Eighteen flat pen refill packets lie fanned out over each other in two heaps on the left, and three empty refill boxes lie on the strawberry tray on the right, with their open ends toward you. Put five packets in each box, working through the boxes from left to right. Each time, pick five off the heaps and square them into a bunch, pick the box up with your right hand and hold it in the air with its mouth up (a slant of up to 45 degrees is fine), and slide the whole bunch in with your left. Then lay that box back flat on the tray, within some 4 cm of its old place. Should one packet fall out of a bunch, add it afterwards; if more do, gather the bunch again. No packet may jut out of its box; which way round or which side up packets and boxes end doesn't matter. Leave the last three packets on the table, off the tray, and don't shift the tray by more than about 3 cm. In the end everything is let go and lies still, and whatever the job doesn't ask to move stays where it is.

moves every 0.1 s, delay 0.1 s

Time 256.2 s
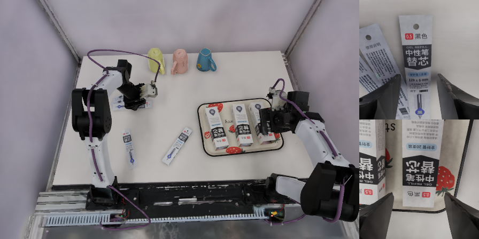C563 R590709347491589545599503515073 L445724388533594509511506401048

hold
hold
L500500501501500500480
L500500501501500500480
L499500499500500500485
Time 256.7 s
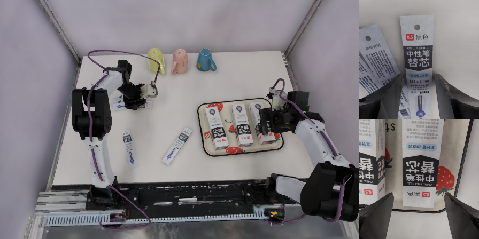C563 R590709347491589545599503515073 L445724389533594510511507401034

L499500499500500500495
L500500499500500500495
L500500499500500500495
L499500499500500500505
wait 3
L500485499
L500470499
L500462499
L507456494501495500500
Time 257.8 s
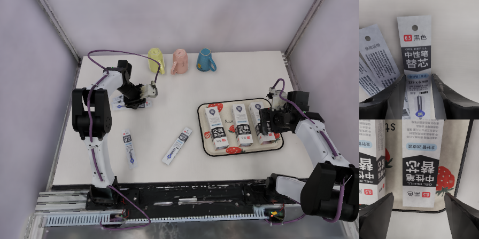C563 R590709347491589545599503515073 L445723389533594509511505401034

L513454488501491500500
L521457478501486499500
L527464471500484500500
L530473467499482500500
L530479470500481500500
